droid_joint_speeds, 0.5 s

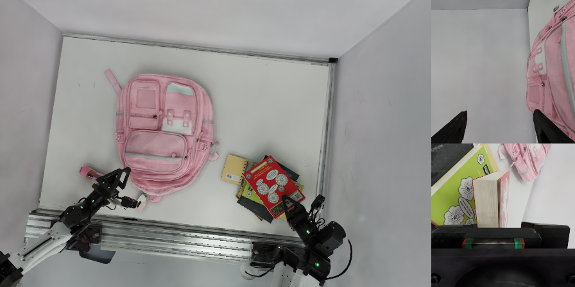R joints -29 43 29 -41 -52 42, 225 -373 168, 69 52 -51, 40 31 86, 51. L joints -40 69 10 62 -2 90, 271 185 208, 80 -61 3, 3 -2 -100, 78. Camera 357 -126 1174, 4 1 -100, 10 -99 -1

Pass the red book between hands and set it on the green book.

[-0.18, 0.06, -0.03, -0.20, 0.03, -0.31, 0.28, 0.00, 0.00, 0.00, 0.00, 0.00, 0.00, 0.17]
